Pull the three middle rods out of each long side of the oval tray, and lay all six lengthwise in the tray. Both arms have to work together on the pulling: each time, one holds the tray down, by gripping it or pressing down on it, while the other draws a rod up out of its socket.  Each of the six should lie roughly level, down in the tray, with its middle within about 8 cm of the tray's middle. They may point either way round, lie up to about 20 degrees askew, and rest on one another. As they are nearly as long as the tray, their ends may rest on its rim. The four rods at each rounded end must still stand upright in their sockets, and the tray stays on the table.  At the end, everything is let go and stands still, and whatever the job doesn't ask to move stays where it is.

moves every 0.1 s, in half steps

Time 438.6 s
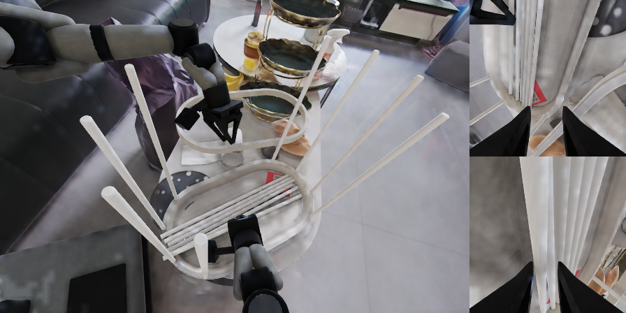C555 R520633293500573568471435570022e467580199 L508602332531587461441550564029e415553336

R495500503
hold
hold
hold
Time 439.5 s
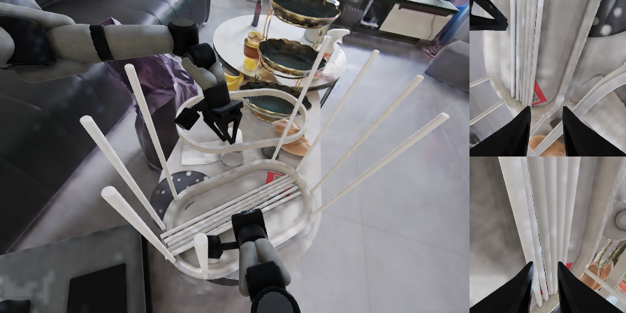C555 R523626294500573568471435570022e469577200 L508602332531587461441550564029e415553336

R550438482500502500508
R548444469500502500508
R547446456
R547450443
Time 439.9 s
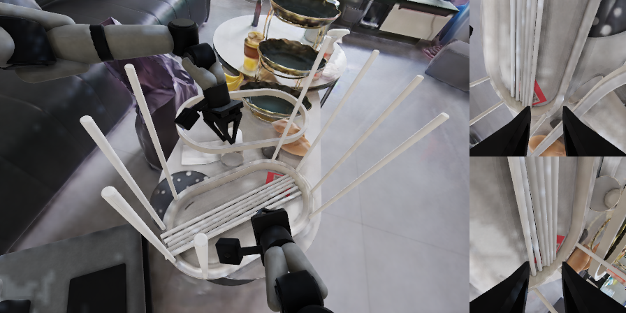C555 R531613289500572569471434569029e474570199 L508602332531587461441550564029e415553336

R544454434
R540454433
R538454432
R537454430
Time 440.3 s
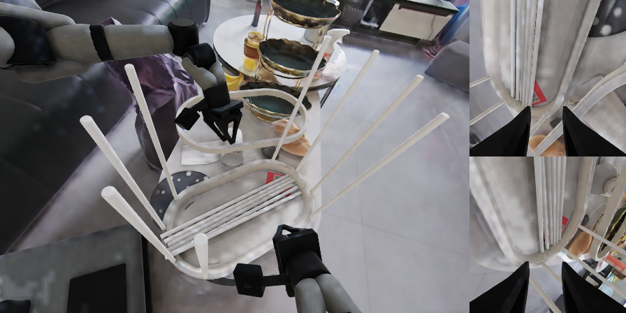C555 R538604277500573569471434569029e477564194 L508602332531587461441550564029e415553336

R524472455
R513492479
hold
R499504497
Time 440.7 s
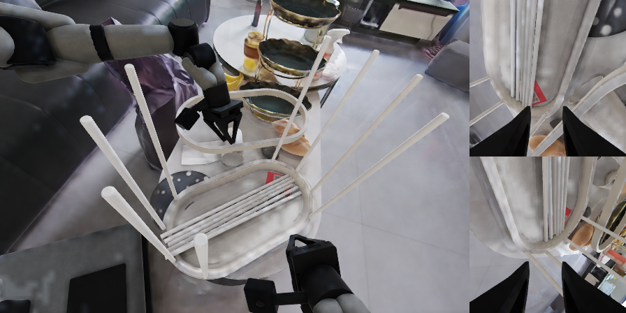C555 R541601272502573568471435570029e478561192 L508602332531587461441550564029e415553336

R499504497
R499504497
hold
hold
hold
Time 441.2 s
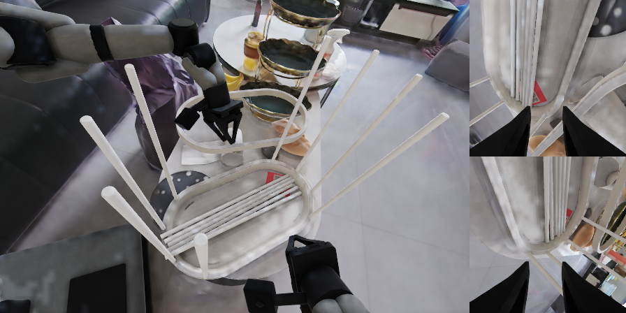C555 R541601272501573568471435570029e478561192 L508602332531587461441550564029e415553336

hold
hold
hold
hold
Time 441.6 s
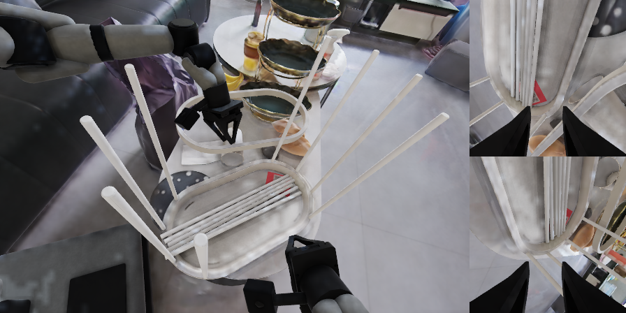C555 R541601272501573568471435570029e478561192 L508602332531587461441550564029e415553336

hold
hold
hold
hold
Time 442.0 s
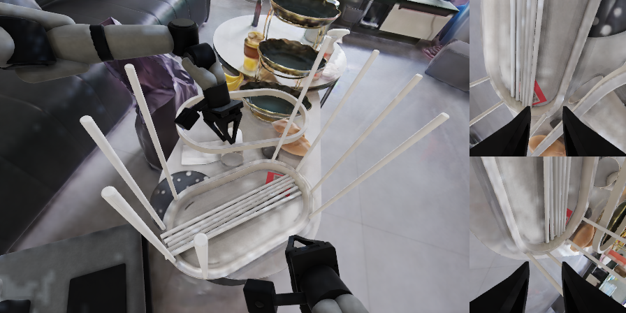C555 R541601272501573568471435570029e478561192 L508602332531587461441550564029e415553336

hold
hold
hold
hold
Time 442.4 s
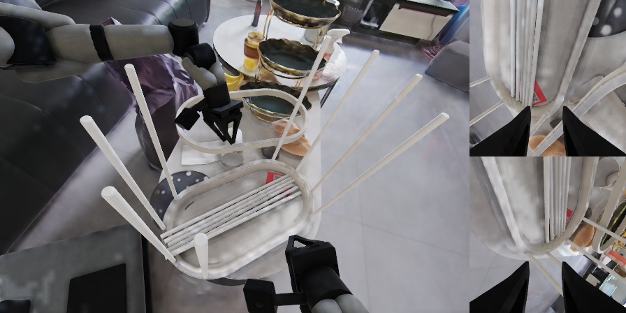C555 R541601272501573568471435570029e478561192 L508602332531587461441550564029e415553336

done
